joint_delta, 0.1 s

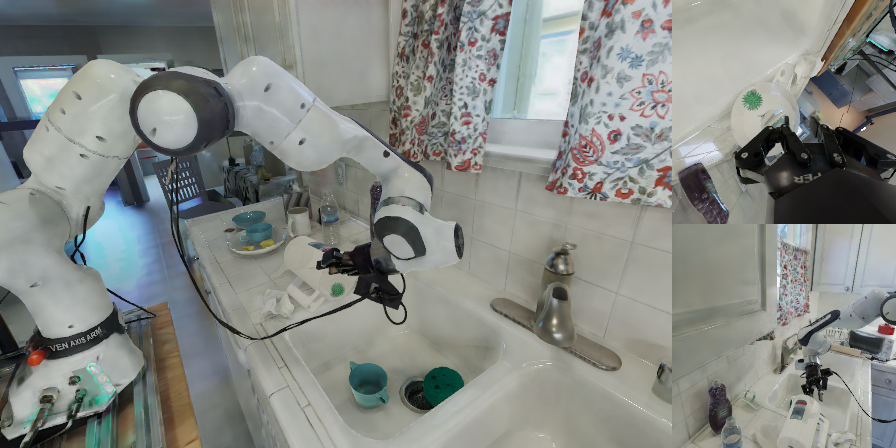R joints -30 48 8 -89 34 82 -105, 501 -40 113, -38 83 -40, -76 -4 64, 41. Camera 171 -684 532, 46 80 -39, 85 -52 -8

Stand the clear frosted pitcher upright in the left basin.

R507478501450516541496501
